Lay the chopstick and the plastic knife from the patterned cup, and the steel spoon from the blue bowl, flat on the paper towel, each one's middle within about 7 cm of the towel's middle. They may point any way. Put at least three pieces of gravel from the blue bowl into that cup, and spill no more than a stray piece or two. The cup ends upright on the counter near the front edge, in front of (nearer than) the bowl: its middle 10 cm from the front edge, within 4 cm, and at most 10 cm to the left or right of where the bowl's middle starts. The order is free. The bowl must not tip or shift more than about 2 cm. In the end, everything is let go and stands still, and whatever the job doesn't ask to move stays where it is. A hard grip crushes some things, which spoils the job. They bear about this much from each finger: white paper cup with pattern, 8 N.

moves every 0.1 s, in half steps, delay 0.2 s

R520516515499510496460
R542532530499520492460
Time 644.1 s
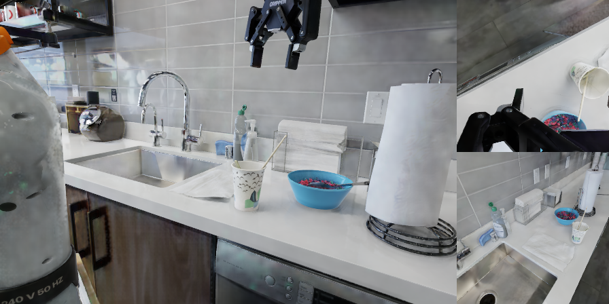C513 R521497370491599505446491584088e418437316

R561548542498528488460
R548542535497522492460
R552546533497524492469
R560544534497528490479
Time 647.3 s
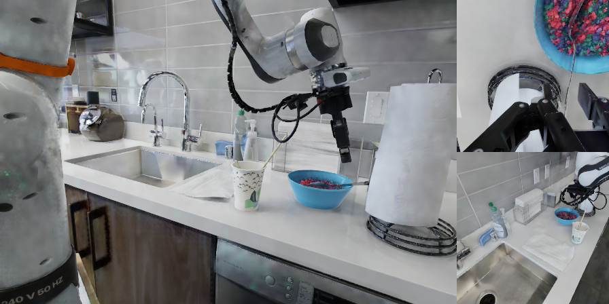C513 R577545408527596488536501593034e466443351

R531510506499510492500
R527510506499508494500
R527510508499508494500
R527510508499508494500
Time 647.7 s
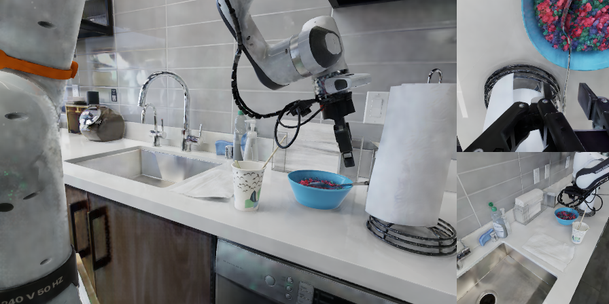C513 R580547409528595487541501591034e469445353

R524506505499506494500
R520502503499504494500
R516498502
R512494502
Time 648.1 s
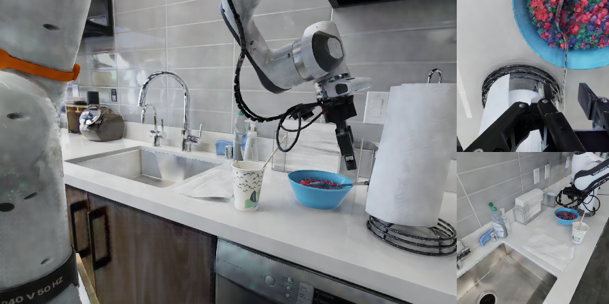C513 R583549409528595486544501590034e471446355

R512494502
R510494499
R508496499
R506498501
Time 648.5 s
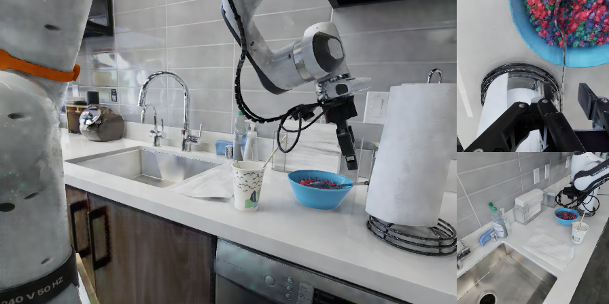C513 R583549410530594485544500590034e471446355

hold
hold
hold
hold
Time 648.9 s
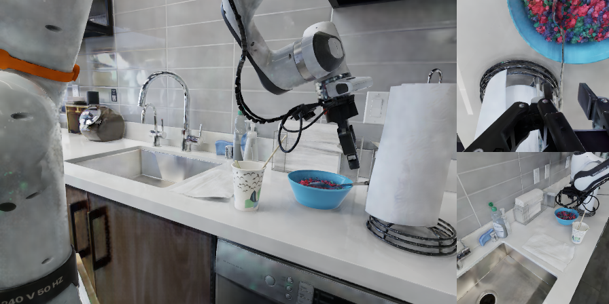C513 R584549410531594485545500590034e471447355

hold
R514526498500494500500
R531552496500488500500
R533558494500486502500
R529560492498488502500
R527552492500492502500
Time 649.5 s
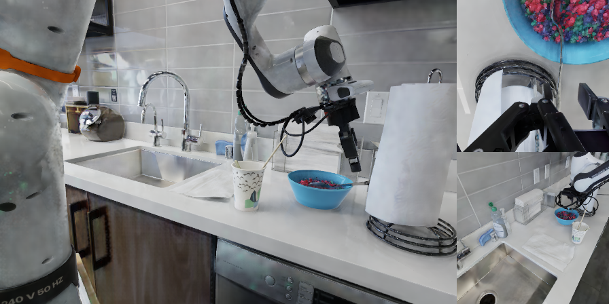C513 R586552410532594486543499590034e473448356

R521538493500494502500
R517526494
R511512495
R506504497
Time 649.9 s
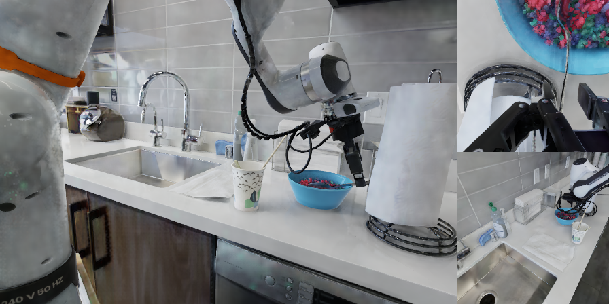C513 R589560409531594486541500591034e477451358

R504498497
R503498496
R503498496500496502467
R501500496500496502467
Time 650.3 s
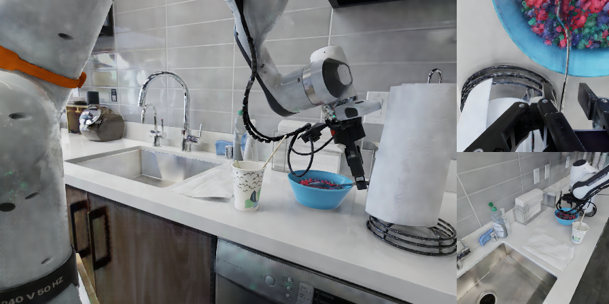C513 R590561409531594486540500591034e478452359

R500500498500498500469
R498500500502498500479
R496484501502498500490
R496468501
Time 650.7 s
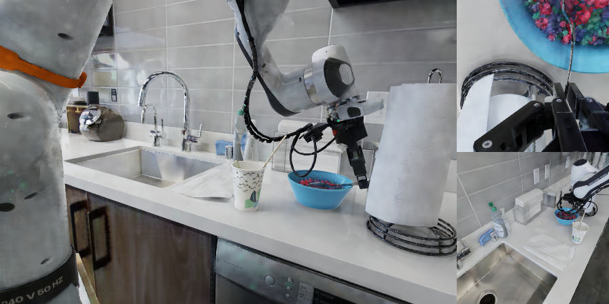C513 R591561408532594486539500592007e478452358

R487434504
R477402505
R459394507
R442396509499504506498
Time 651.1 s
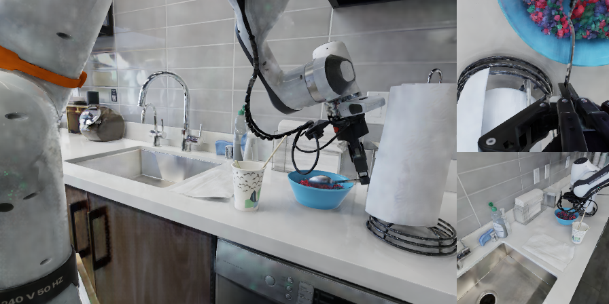C513 R592558409533594488537499593002e478451358

R441422506499504506498
R445446503499504506498
R456472498499504506498
R463490493499504508498
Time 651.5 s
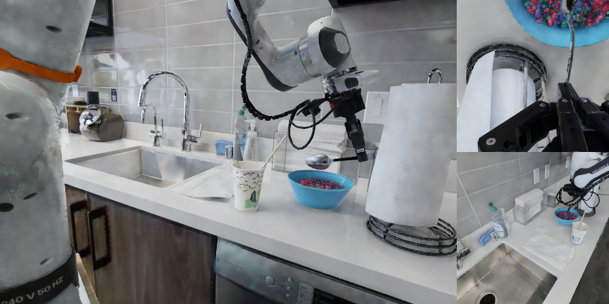C513 R589544412534593488537499593002e472447355

R467498492499504508498
R469498492499504506498
R471498494499504506498
R471498494499504506498
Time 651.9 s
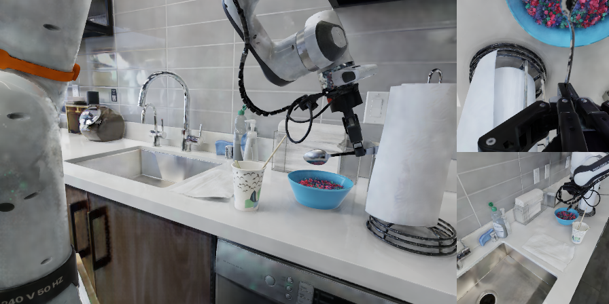C513 R588542412534593487537499593002e471446355

R474496495499504506498
R481494493
R491494495
R497496494
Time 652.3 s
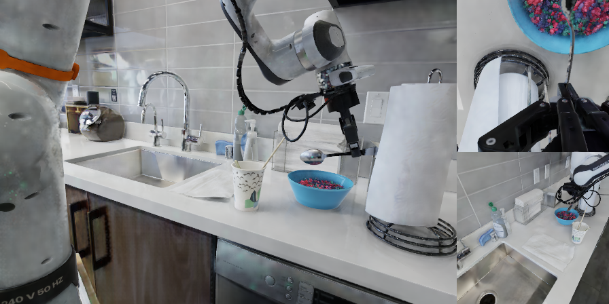C513 R585542412531594487538500592002e470445355

hold
hold
R504502503
R503502504
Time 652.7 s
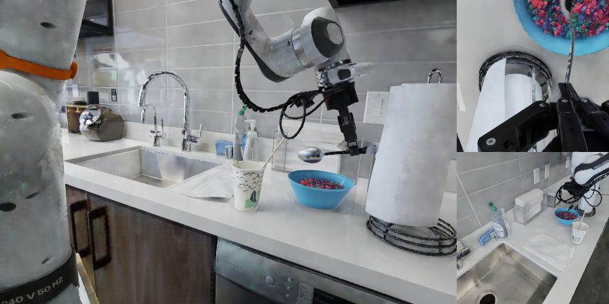C513 R584541411531594486539501592003e469445354

R503502504
R504502503
R504502503
R504502503
R504502503
R504502503
R479502519504494501498
R455504538506488503498
R432506554508482503498
R440502544508484501498
R434498544510482501498
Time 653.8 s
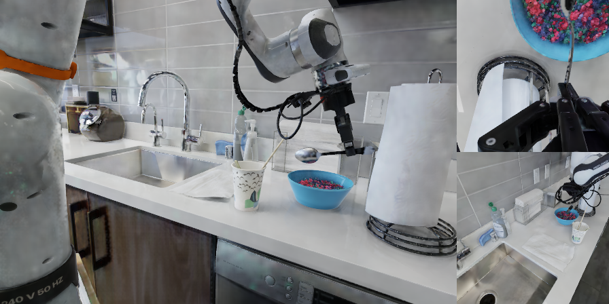C513 R581542414530595487537501593003e468444354

R430494543510482501498
R421494548512480504498
R435494536510482501498
R432496537510482501498
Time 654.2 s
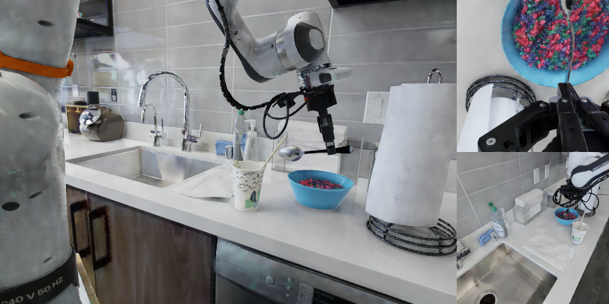C513 R572543422528596493530498595002e465443354

R430496541510482501498
R421498548510480501498
R434496538510482501498
R432496539510482501498
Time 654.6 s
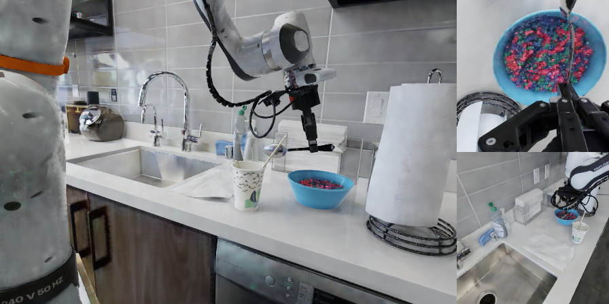C513 R562543428526596498522496597002e461441353

R432496541510482501498
R423498546510480501498
R438498538510484501498
R436500538510482501498
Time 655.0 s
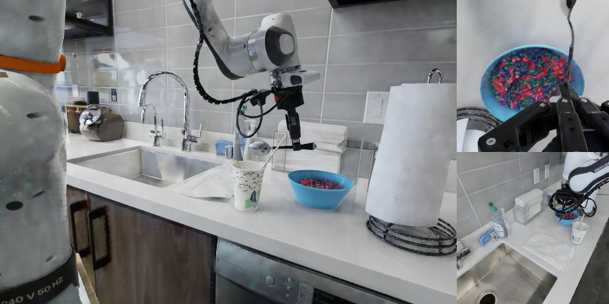C513 R552544435524597504514493599002e458440352

R434504542510482501498
R425508547512480502498
R441504537510484499498
R438508538510482499498
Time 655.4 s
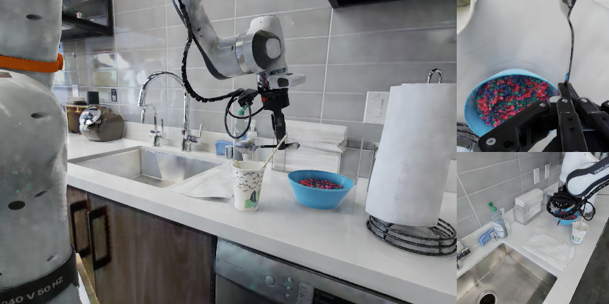C513 R542545442521597509506489599002e455439352

R436510540510482499498
R427516547512480502498
R443512537510484501498
R443516537510484501498
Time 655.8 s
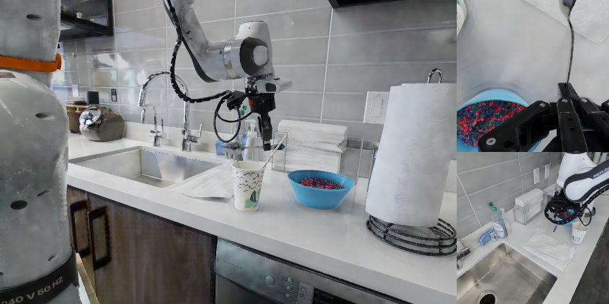C513 R533548449518597514498486599002e454439353

R442520539510482501498
R433528548512480502498
R446524539510484499498
R446530543510484501498
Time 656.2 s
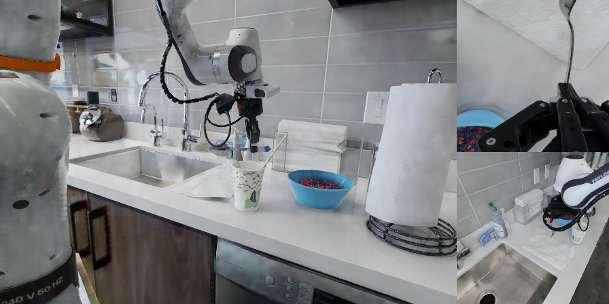C513 R523551455514597519491482598002e453439354

R445534547510482501498
R438538554512480502498
R454532544510484501498
R454540544510484501498
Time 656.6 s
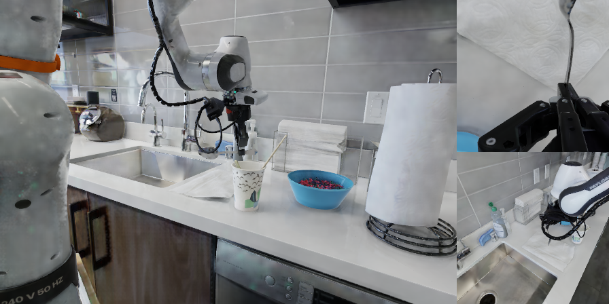C513 R514555461510597524483478596002e452439356

R456544543510484501498
R456546543512482502498
R460544541510484503498
R476542529510488501498
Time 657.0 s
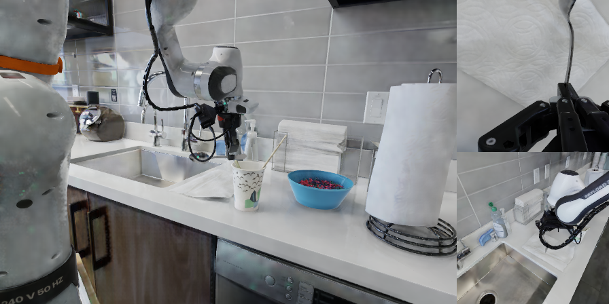C513 R505562467506596528475474593002e454441359

R489538521508490499498
R498534514508494499498
R501530510506494499498
R503524510506496499498
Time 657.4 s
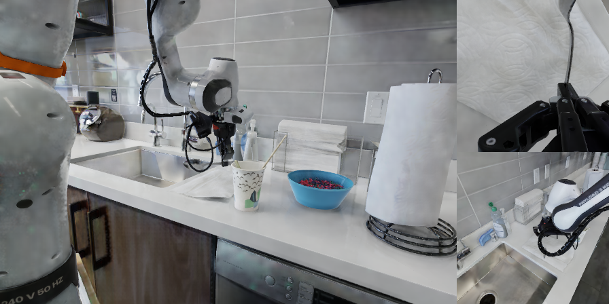C513 R502567470503595530471472592002e456443362

R503520508506496499498
R503518508506496499498
R503518508506496499498
R503514508506498499498
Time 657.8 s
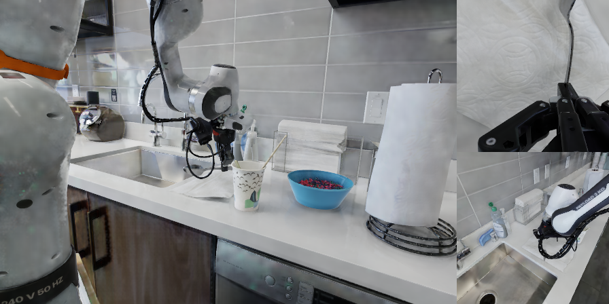C513 R502572470502595531469471591002e458445364

R503510508
R503504508
R503500506
R503498506
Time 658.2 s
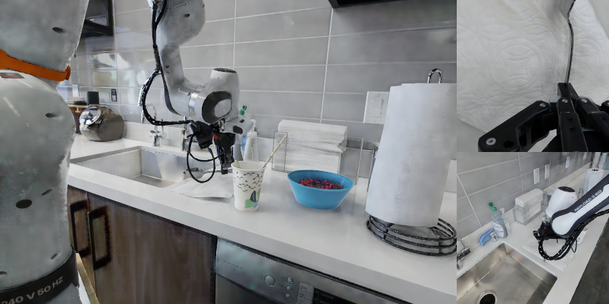C513 R502574470502595531469471590002e460445365

R503498506
R501498504
hold
hold
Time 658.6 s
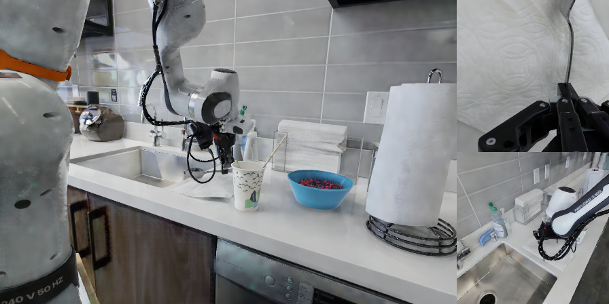C513 R502574471502594533468469590002e460446365

hold
hold
hold
R500500500500500500516
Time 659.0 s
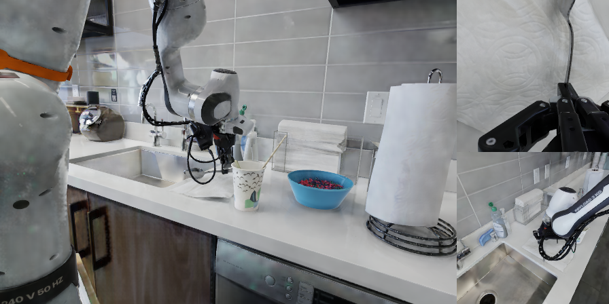C513 R502574471502594533468469590002e460446365

R500500500500500500516
R501478496498502500514
R501458492
R503422480493516491516
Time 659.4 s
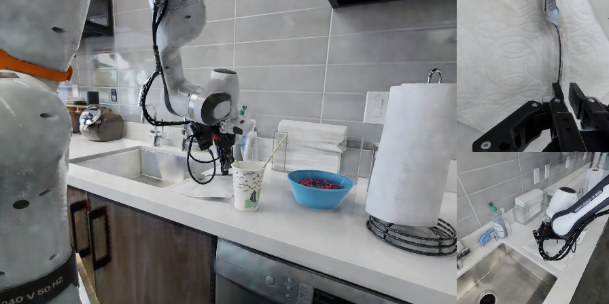C513 R502574471502594533468469590019e460445365

R505392464486528486516
R509384433480538481513
R513384405479544479500
R520394382477548477500
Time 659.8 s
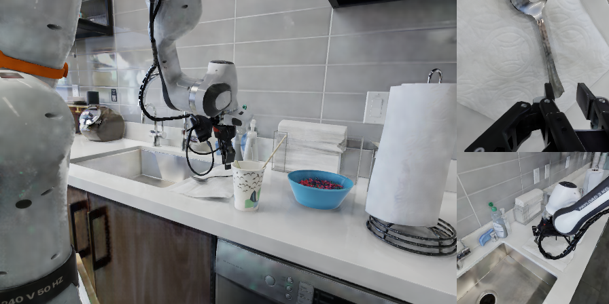C513 R504566471508594532473471592033e456443362

R526404368477548475500
R530408367477550475500
R530410367479550475500
R531410369479550473500
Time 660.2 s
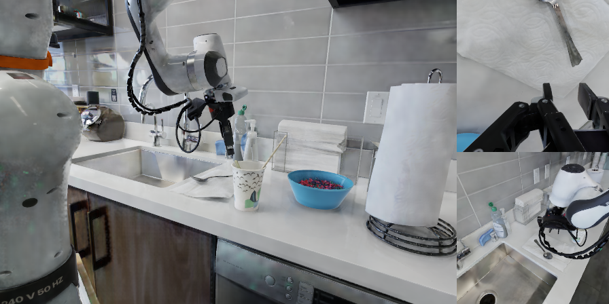C513 R507551458523595519491482598034e446437351

R535410370479550473500
R539420374481546473500
R542430380483544474500
R537446400485538476500
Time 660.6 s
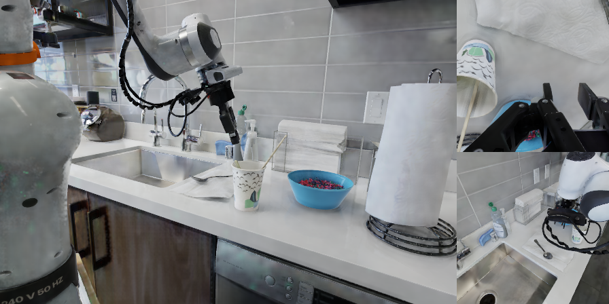C513 R511540442536593503511492599034e438434341

R539462400485536476500
R543472405487536478500
R544478409487534478500
R535480432490524483500
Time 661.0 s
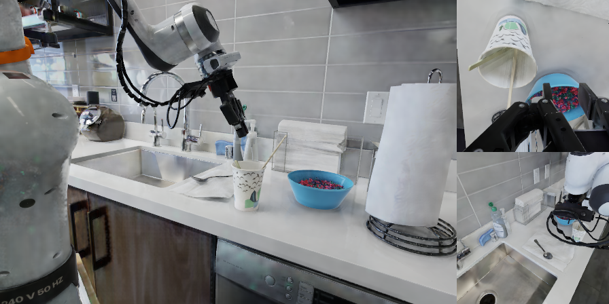C513 R515534429543590490528497596034e433434336

R530482441490522483500
R527484445492520483500
R527484445492520483500
R527484449492518485500
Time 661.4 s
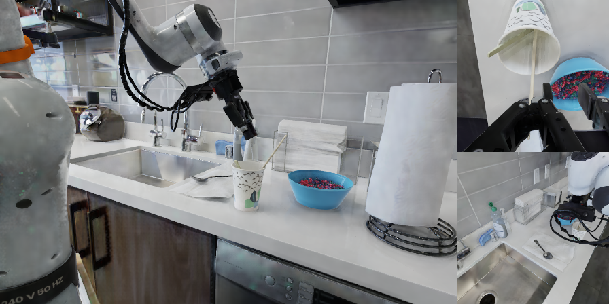C513 R520534421546587482538499593034e432434336

R526482455492516487500
R524482459494514487500
R523482463494512487500
R521484464494512487500
